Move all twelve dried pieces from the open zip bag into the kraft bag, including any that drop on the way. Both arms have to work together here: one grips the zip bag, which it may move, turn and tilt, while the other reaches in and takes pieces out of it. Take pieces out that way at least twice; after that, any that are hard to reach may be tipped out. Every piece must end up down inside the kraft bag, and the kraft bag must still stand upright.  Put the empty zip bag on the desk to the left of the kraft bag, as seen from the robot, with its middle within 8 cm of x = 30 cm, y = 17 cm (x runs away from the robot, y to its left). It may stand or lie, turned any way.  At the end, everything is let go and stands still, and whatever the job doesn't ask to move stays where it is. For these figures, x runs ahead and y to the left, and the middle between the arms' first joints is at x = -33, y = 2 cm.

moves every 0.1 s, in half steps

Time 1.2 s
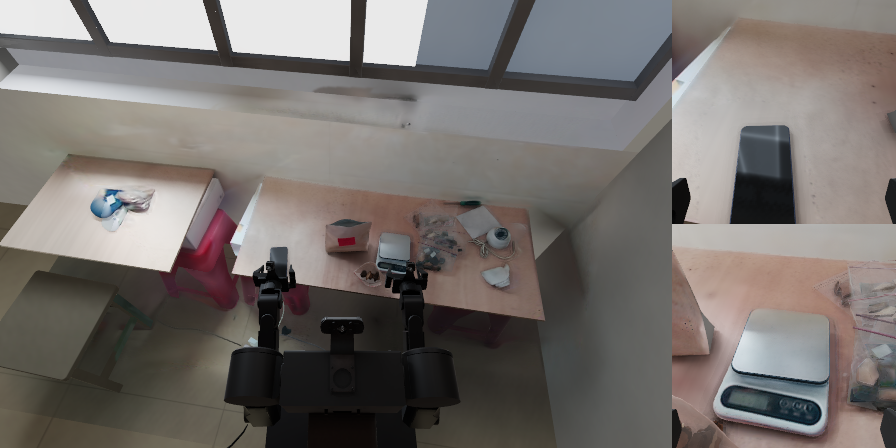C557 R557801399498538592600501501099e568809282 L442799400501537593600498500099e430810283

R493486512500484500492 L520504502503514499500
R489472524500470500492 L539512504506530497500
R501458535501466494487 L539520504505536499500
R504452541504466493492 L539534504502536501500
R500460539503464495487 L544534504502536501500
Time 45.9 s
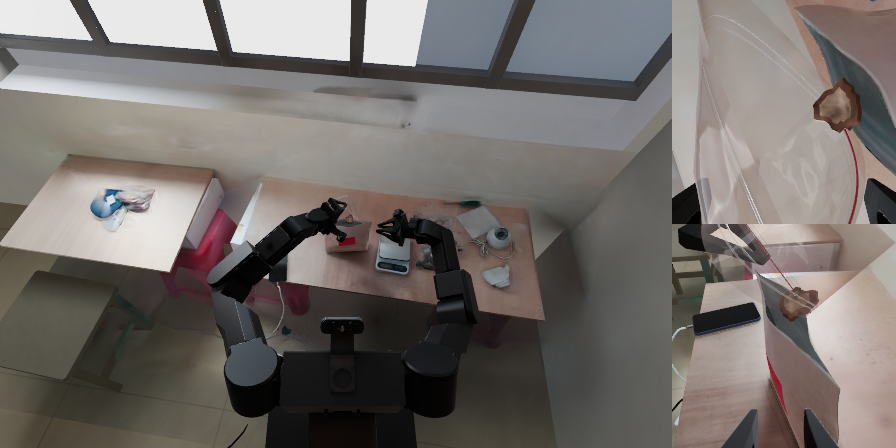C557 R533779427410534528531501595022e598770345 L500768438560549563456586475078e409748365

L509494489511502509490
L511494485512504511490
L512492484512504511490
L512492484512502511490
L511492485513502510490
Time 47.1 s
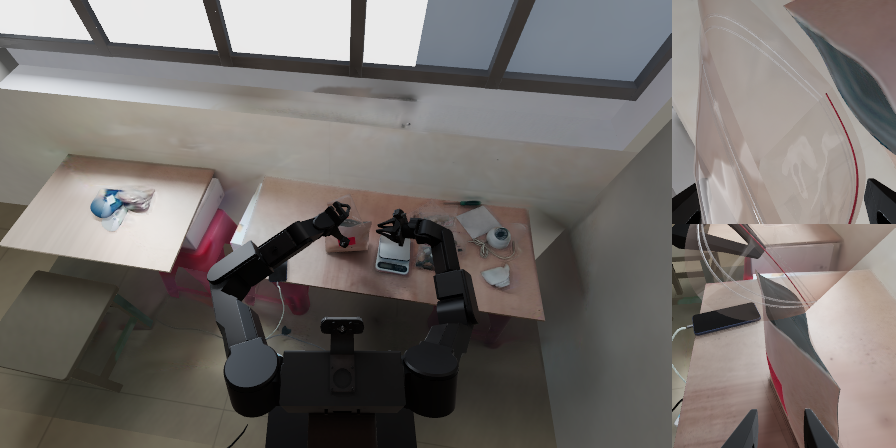C557 R533779427410534528531501595022e598770345 L502766435554547570445583487078e410746366

L506498494
L505500496
hold
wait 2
L475482504496496491490
L449464508494494483490
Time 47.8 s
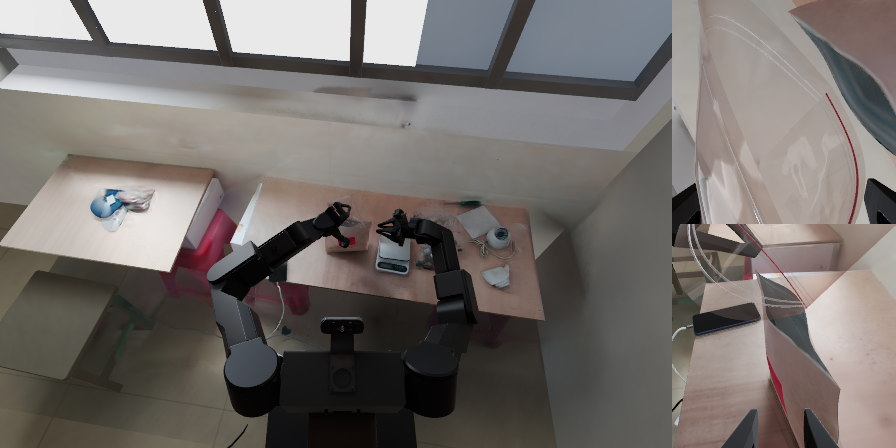C557 R533779427410534528531501595022e598770345 L502765435555547569446583487078e410746366

L434476515491488472490
L430502522487482467490
L444536514482484467490
L447542516482484467490
L435536525481480466490
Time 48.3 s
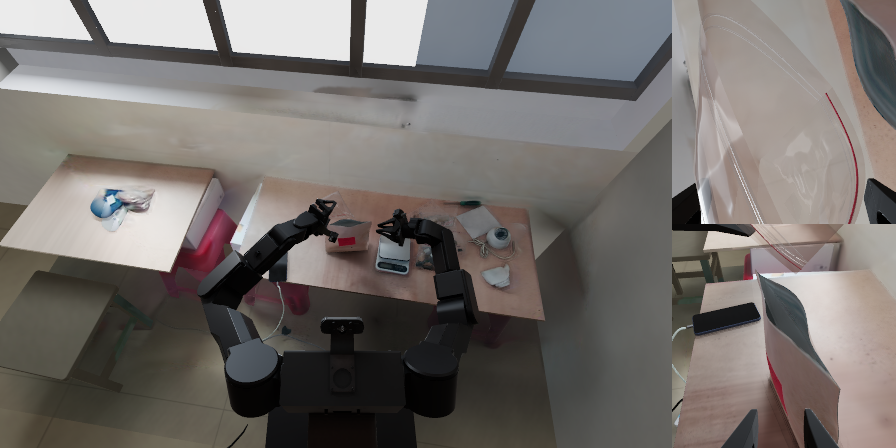C557 R533779427410534528531501595022e598770345 L491763436561536570474593475078e401754358

L427534530481480466490
L431538527482480467490
L433542524482480467490
L439544522481482466490
L439546522480482467490
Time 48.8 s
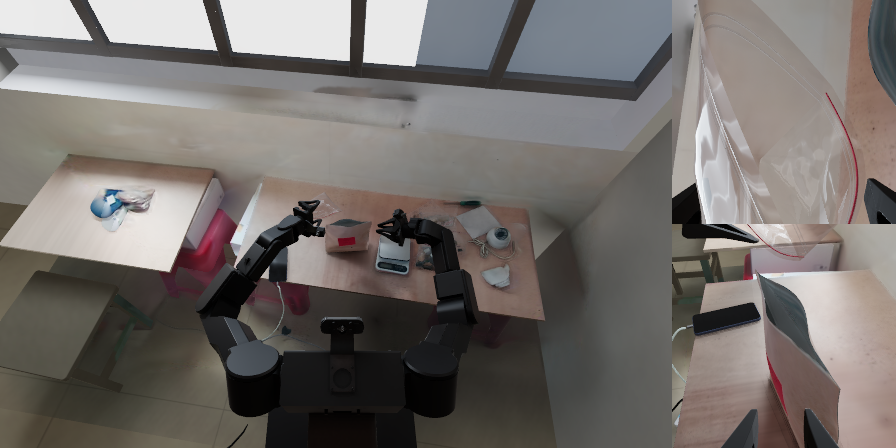C557 R533779427410534528531501595022e598770345 L481768440563527573503593463078e398763350

L438548524481480468490
L440550521482480467490
L446558517481482466490
L452560516481482466490
L459562515481482466490
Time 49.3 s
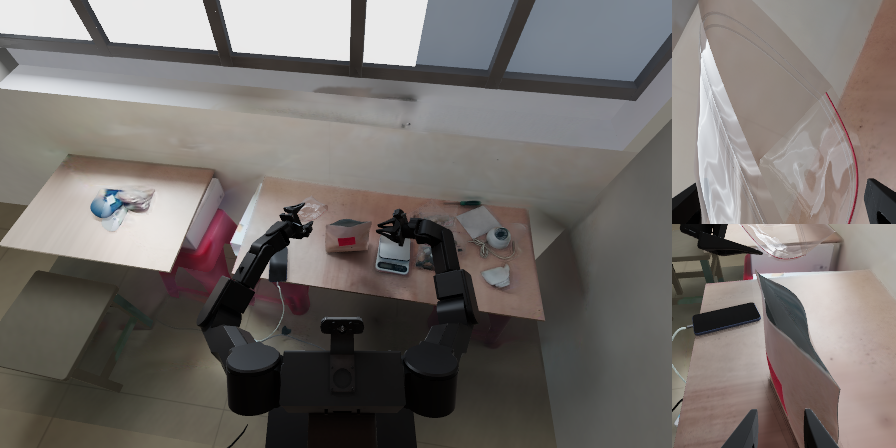C557 R533779427410534528531501595022e598770345 L470776444560520578533582454078e397771343

L468566511482484464490
L472574509482484464490
L472580509481482466490
L475584507479482465490
L480584507479484465490
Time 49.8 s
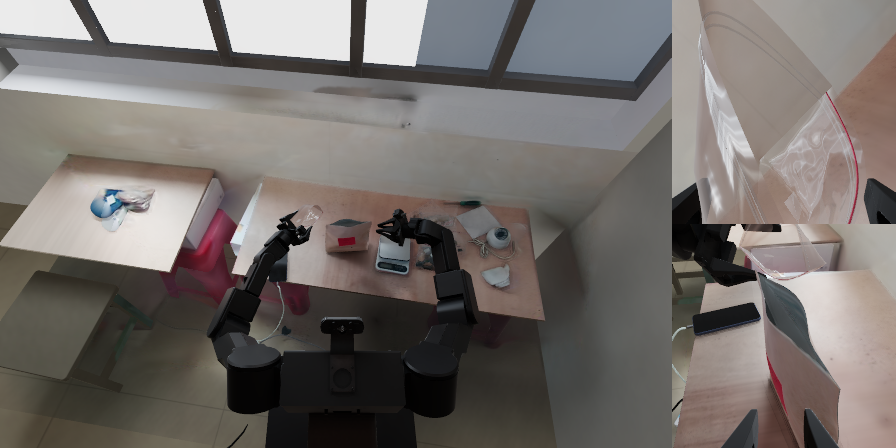C557 R533779427410534528531501595022e598770345 L466788445556511582560562450078e403781338

L482592503481484466490
L480594502481482466490e545546475
L484602500479482465490
L486600501478482462490
L484600500478482466490
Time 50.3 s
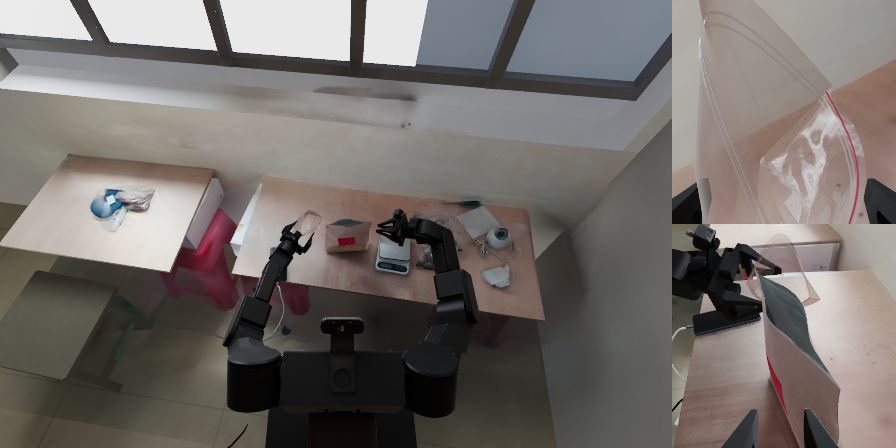C557 R533779427410534528531501595022e598770345 L465806446549505587582532452078e413791334

L482592499480484470490
L484576495484488479490
L486568496486490485490
L486556496489492487490
L489554496490492490490
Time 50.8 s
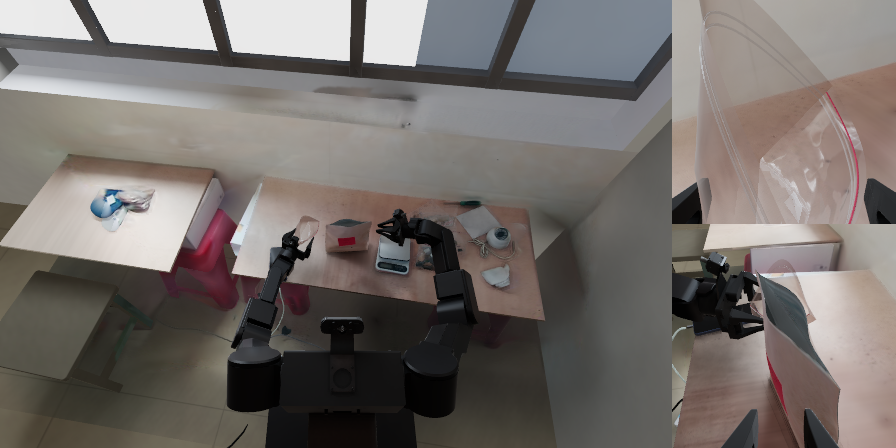C557 R533779427410534528531501595022e598770345 L464817447544505589588517455078e418793333

L490548497492492491490
L492538498493494492490
L492536498492494493490
L489532498494496494490
L492530498496496495490
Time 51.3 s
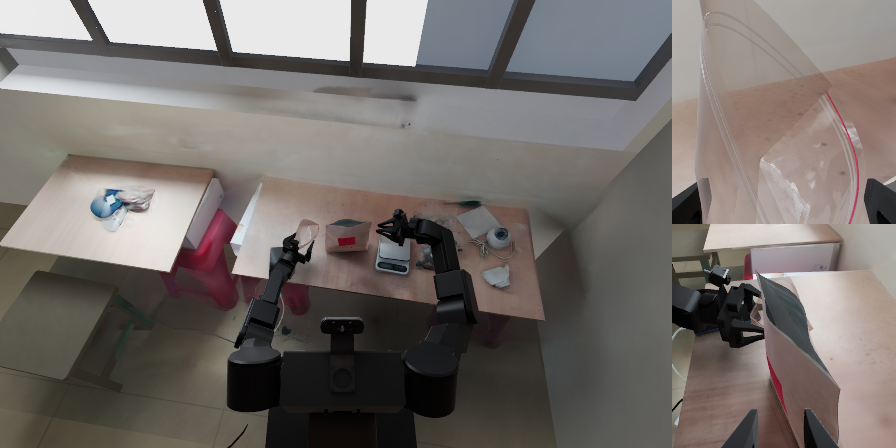C557 R533779427410534528531501595022e598770345 L463824446543505590589512457078e421794333

L491530499497496498490
L495522501
L495516504
L496512502
L497510501
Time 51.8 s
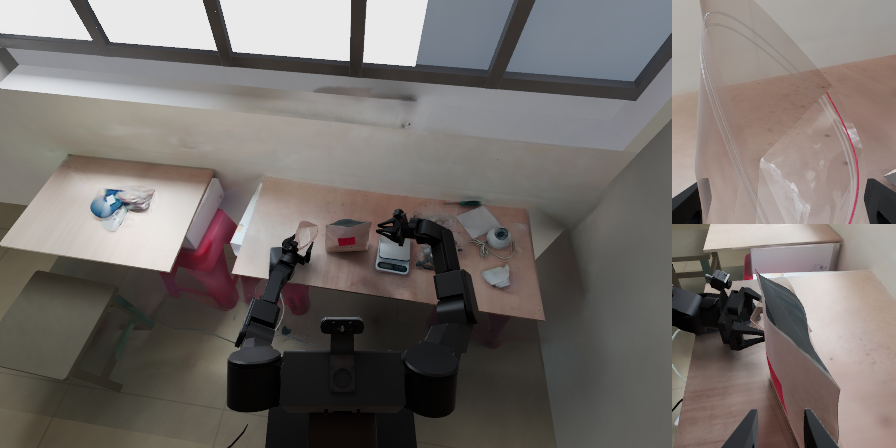C557 R533779427410534528531501595022e598770345 L463826446542505590590511457078e421794334

L497510501
L497510501
L497510501
L497506501
hold
hold
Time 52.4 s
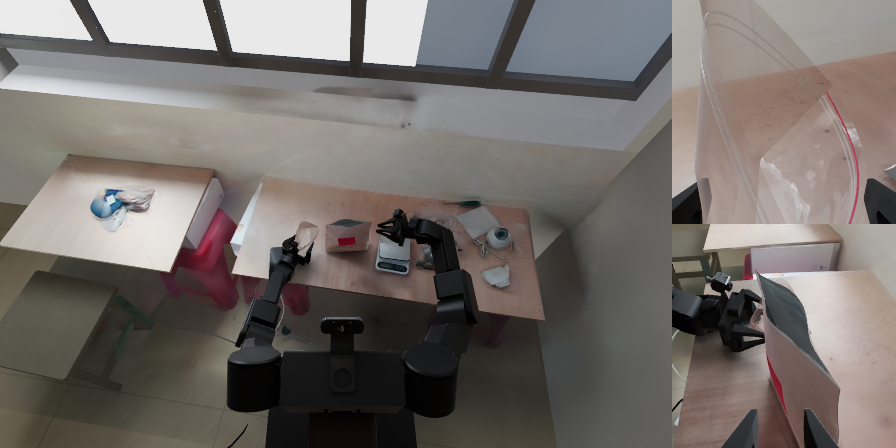C557 R533779427410534528531501595022e598770345 L463827446542506591590510458078e422794334

L499502502498498499518
L499502502498500499518
L500500500500500500516
hold
hold
